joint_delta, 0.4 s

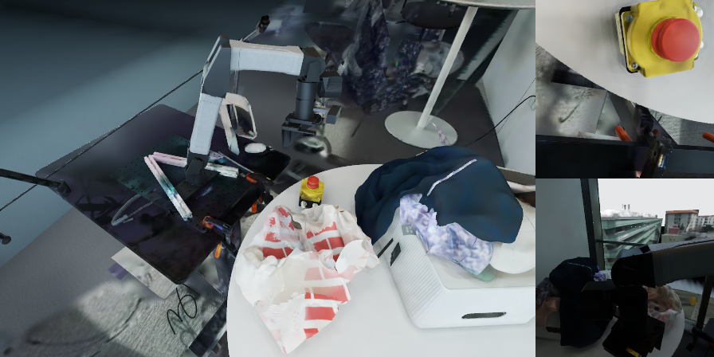R joints 45 110 102 -85 11 31, 226 211 160, 9 -17 -98, 23 -95 19, 69. Camera 592 -414 687, -42 59 -69, 81 58 0

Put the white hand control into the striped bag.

R647583474514329474501
